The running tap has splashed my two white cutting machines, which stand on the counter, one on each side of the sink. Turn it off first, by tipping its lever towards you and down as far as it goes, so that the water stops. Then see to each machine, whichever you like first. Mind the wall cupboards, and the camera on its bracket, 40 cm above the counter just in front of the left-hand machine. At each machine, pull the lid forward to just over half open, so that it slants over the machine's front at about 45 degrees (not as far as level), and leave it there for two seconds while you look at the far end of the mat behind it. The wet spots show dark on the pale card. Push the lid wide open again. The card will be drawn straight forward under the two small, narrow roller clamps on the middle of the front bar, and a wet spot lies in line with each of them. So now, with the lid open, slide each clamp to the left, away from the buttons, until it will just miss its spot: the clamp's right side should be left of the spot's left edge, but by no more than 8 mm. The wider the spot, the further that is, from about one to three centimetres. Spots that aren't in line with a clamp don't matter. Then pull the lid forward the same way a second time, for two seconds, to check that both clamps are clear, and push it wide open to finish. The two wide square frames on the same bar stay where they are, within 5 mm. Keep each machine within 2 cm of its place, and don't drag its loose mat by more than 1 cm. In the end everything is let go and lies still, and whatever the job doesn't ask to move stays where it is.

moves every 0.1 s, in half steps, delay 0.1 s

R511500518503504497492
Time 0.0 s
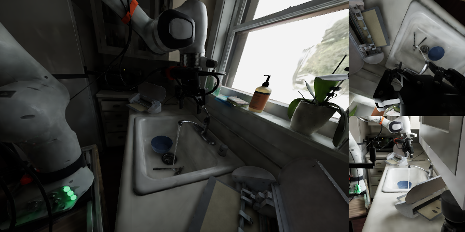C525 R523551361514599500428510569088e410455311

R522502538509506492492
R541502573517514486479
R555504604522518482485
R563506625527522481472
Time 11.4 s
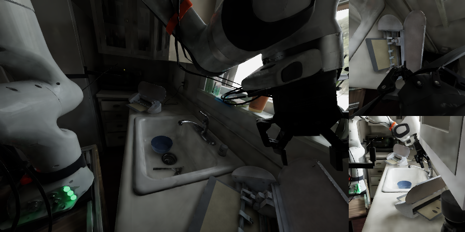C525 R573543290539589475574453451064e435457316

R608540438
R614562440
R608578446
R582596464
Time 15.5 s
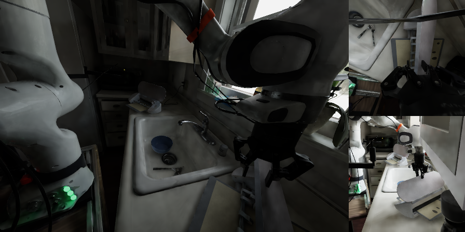C525 R561566299509599494583490445045e443460317

R504500499
hold
hold
hold
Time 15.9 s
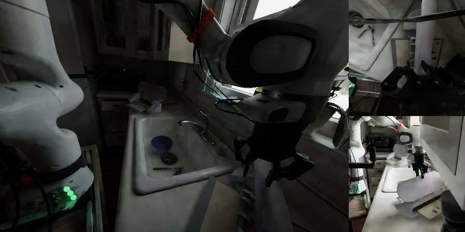C525 R561566299509599494583489445045e443460317

hold
hold
hold
hold
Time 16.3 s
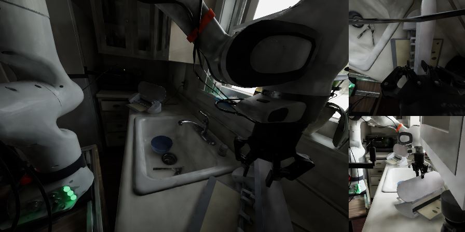C525 R561566299509599494583489445045e443460317

hold
hold
hold
hold
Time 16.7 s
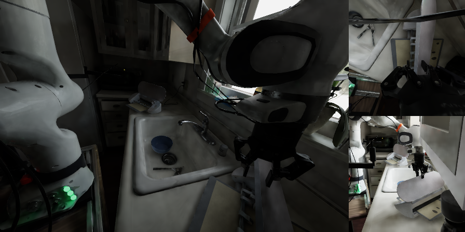C525 R561566299509599494583489445045e443460317

hold
hold
hold
hold
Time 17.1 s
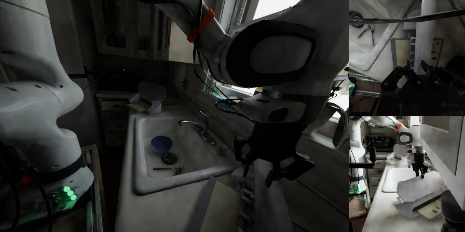C525 R561566299509599494583489445045e443460317

hold
hold
hold
R521498485
R541498473
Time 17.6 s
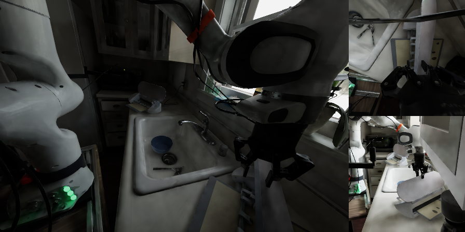C525 R561566299509599494583489445045e444460317

R562480458494500492500
R575464445488500484500
R583454437485500479500
R592448427481498473500
